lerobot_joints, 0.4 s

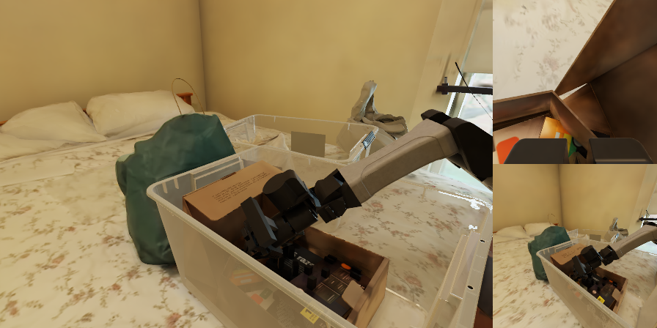R joints 47 145 109 -2 -5 -33, 445 463 -1, 48 63 -61, 88 -28 39, 0. Camera 107 766 449, 67 -61 -42, -67 -74 0
{"j1.pos": 47.0, "j2.pos": 145.1, "j3.pos": 109.4, "j4.pos": -2.0, "j5.pos": -4.8, "j6.pos": -33.1, "grip.pos": 0}

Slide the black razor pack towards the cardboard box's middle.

{"j1.pos": 45.6, "j2.pos": 148.0, "j3.pos": 113.4, "j4.pos": -1.0, "j5.pos": -8.5, "j6.pos": -37.7, "grip.pos": 0}
